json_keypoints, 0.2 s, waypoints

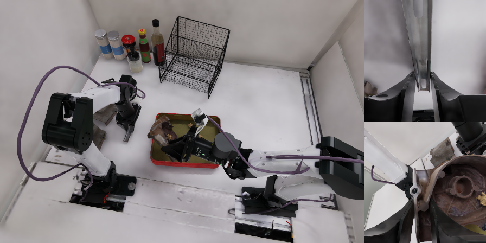R 97 84 206, 30 95 -2, 77 -25 -58, 24. L 240 270 28, 8 -4 -100, -15 -99 3, 21. Camera -171 22 826, 50 3 -86, 8 -100 2
{"right": {"points": [60.5, -30.1, 208.3, 79.8, 89.9, 219.2, 113.5, 78.8, 193.6]}, "left": {"points": [229.6, 274.1, 147.1, 236.8, 249.2, 28.2, 242.9, 289.9, 27.1]}}

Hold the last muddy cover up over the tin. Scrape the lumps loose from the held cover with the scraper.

{"right": {"points": [108.0, -53.2, 226.6, 151.3, 57.2, 247.4, 160.9, 55.0, 230.0]}, "left": {"points": [222.0, 272.7, 139.4, 226.8, 261.4, 19.6, 229.9, 281.1, 19.5]}}
